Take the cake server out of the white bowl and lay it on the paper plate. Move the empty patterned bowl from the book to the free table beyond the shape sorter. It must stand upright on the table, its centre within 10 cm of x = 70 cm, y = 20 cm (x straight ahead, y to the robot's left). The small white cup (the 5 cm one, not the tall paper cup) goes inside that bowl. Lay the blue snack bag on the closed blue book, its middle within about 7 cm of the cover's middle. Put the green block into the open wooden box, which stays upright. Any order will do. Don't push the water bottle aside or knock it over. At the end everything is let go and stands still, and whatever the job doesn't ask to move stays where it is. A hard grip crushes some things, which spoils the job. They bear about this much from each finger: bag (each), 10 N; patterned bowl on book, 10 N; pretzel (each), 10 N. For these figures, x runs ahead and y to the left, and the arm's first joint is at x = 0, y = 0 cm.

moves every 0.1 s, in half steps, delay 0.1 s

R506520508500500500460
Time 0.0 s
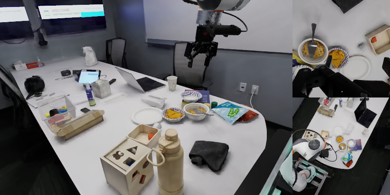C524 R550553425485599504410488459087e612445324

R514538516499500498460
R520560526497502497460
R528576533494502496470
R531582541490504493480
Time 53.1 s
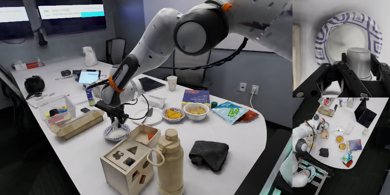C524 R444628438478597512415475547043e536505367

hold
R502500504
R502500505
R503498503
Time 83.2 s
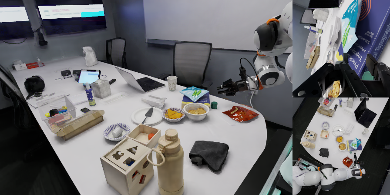C524 R608619507410531531539589522042e625518407

R493514494521464460519
R497518497523466459509
R497520499523466459500
R497520499522466457500
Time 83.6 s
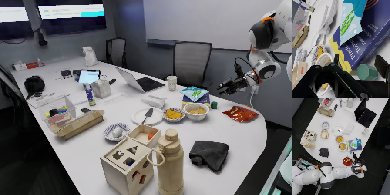C524 R607619503413547517550576541066e620515408

R497518499522466457500
R496516500523464459500
R497516497523464459500
R498516495523466459500
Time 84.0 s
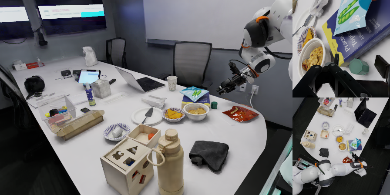C524 R606621502422562508554561558066e613511408

R496516491523466459500
R495514489523466459500
R494512487523464459500
R494512487523464459500
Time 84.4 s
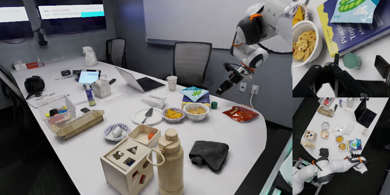C524 R606623501433574504554545572066e607508408

R494510487524464461500
R494510487522464462500
R496510486522464462500
R496508486522464462500
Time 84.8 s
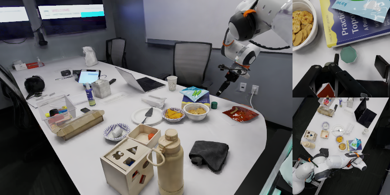C524 R606624499449586501546526585066e598503406

R494508487524464461500
R493508485524464461500
R492510486517472470500
R490510487512480479500
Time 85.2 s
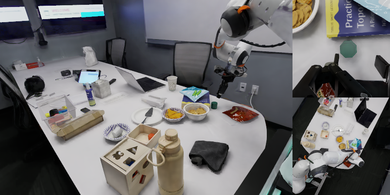C524 R605626497467594504533508594066e589498403

R493512490509486485500
R495512494508488488500
R494512496508490490500
R491510500507490490500
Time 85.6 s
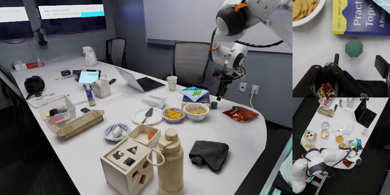C524 R604628494472596504529504596066e585497402

R491506504506492493500
R491500509505494496500
R492498512505496498500
R494496511505496498500
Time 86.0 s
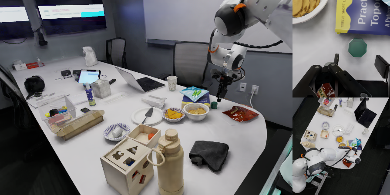C524 R604629493474596505527503596066e583497401

R494496511505496498500
R492498510
R492500506
R493502503
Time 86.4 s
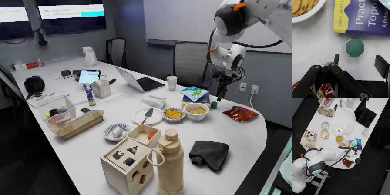C524 R604629494475597506525500597066e583497401

R496502502
hold
hold
hold
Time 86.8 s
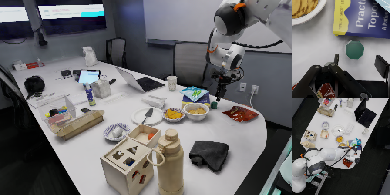C524 R603629495475597507525500597066e583497401

hold
R498512501
R495522502
R491542504
R488560508
R491564509
R493562514
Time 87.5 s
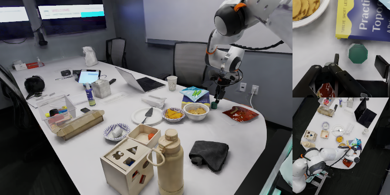C524 R601633493475597506525500597066e583498402

R497548519
R500536524
R503524525
R502518523
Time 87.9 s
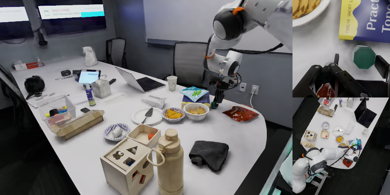C524 R600638493476597505524501597066e583501403

R501516522
R501518522
R500518520502504504460
R499518518501502502460
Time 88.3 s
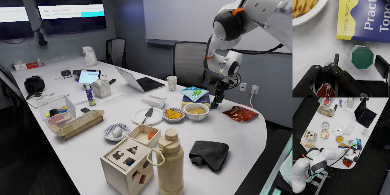C524 R600638494476597506525500597063e583502403

R499514512501502502460
R498508505500500500460
R496500502498500501460
R499498498498500501463
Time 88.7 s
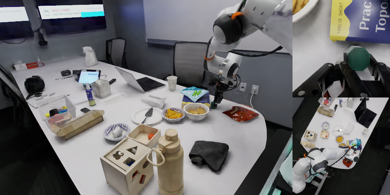C524 R601640496475597507525499597037e583505404

R498498496498500501463
R499498494498500501463
R499498494
R499498494
R499498494
R500498496
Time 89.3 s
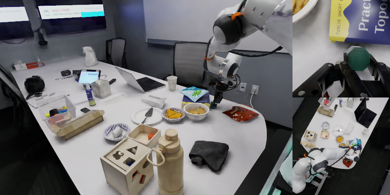C524 R600640496475597507525500597037e583505404

R507470492
R514440492
R498404477
R479372459
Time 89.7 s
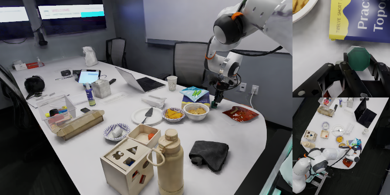C524 R601638496474596507525500597037e583503403

R451382439
R431402426497498499490
R421430417497496497490
R425450417496496495490
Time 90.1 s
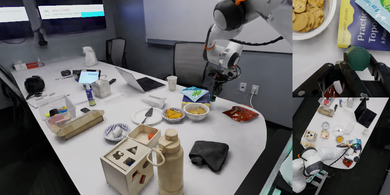C524 R595624493472596507524500597037e581492398

R430460422499496492490
R434464427499496492490
R433464429501494493490
R432464432501492493490
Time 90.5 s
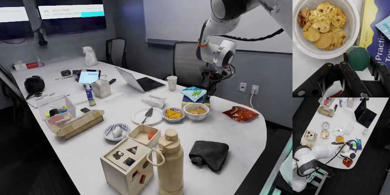C524 R580620483472596504519501598037e575484391

R431466435501492493490
R429468435502492495490
R429470435502492495490
R429472435502492495490
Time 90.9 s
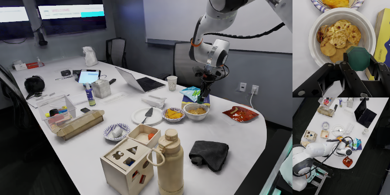C524 R569618476472596502513502599037e571479385

R429472435502492495490
R427472436504492494490
R427474436504492494490
R427474436504490494490
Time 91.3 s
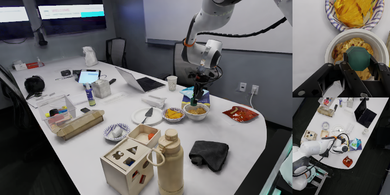C524 R558616469472596501509502600037e568476381

R428476438504490494490
R431476439505492496490
R432478441505492496490
R432478441503492497490
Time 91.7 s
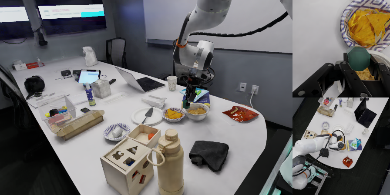C524 R545615461472596499502502600037e566473376

R432480441502490495490
R431480443504490494490
R431482443505492496490
R429482444505492496490
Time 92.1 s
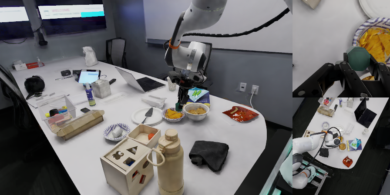C524 R533615453472596497496502600037e563472372

R431484443505492496490
R432484445506490495490
R432484445506490495490
R432486445505490496490
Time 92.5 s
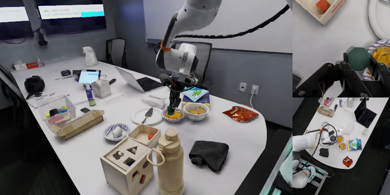C524 R521615446472596495491502600037e560471368

R432488445505492496490
R431488448505492496490
R428490451507492497490
R425490455507492497490
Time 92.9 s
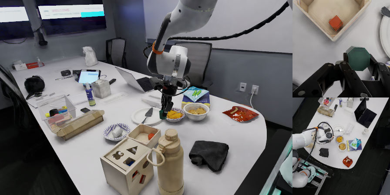C524 R509615437473596493485503599037e557471364

R424494458507492497490
R423498460507492497490
R422504463507494497490
R423510465507496497490
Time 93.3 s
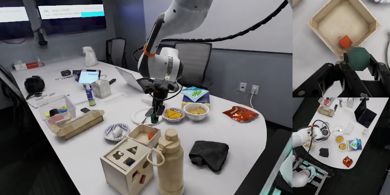C524 R497615429473596492480503598037e554471361

R445512481506498495490
R451516485506498495490
R456518489507500497490
R456518489507500497490
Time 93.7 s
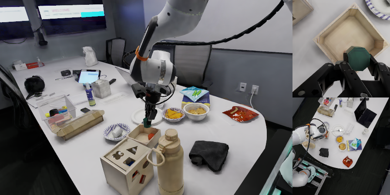C524 R488616423473596491477503597037e551473359

R464514494509500496490
R470516496509502496490
R473518499507502497490
R478518499507502497490
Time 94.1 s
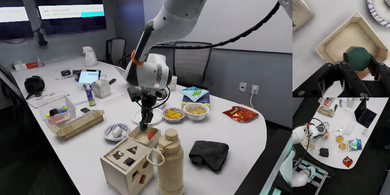C524 R484619421474596491476503597037e549476358

R479516503508502499490
R479516503508502499490
R479514503508502499490
R478514501506502499490
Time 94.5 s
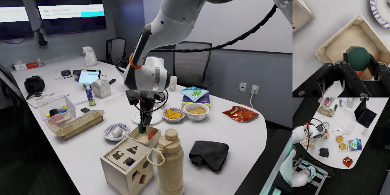C524 R482622419475596491476503597037e547478358

R481510502506504499490
R485506505506504499490
R485502507506504499490
R488500508506504499490
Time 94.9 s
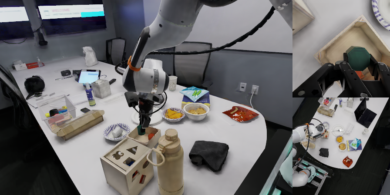C524 R481623419475596491476503597037e546479359

R488498508506504499490
R490498507506504499490
R493498503506502499490
R496500500
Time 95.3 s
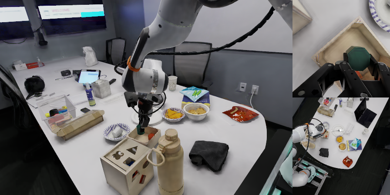C524 R480623420474596492477502597037e546479358

hold
hold
R504500500
R505500502
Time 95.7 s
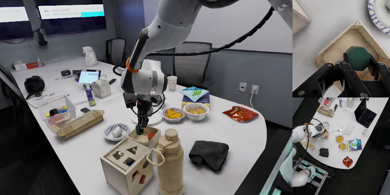C524 R479623420475597494477500597037e545480358

R504498500
R504498500
R504498500
hold
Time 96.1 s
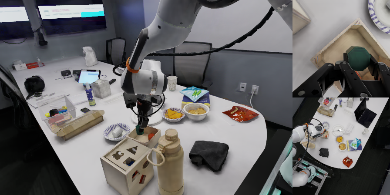C524 R479623420475597494477500597037e545480358

hold
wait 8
R499514498
R497530497
R497548497
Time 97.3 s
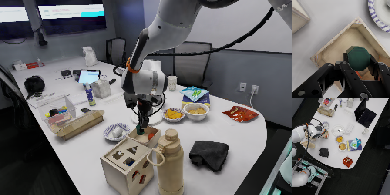C524 R480624420475597494477500597037e545480358

R493558499
R490562502
R485556505
R479544507
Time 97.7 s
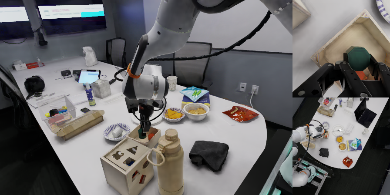C524 R482630418477597494478501597037e544482359

R477536508501498506490
R477532508501498506490
R478532510501498506490
R480532509501498506490
